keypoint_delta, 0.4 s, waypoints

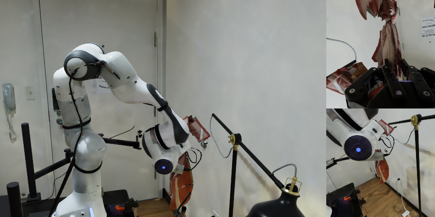R 58 519 1415, 15 1 99, -96 -22 15, 30. Camera 850, 0 26 96, 100 0 0

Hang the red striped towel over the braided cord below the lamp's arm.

R499497500470491505528504496
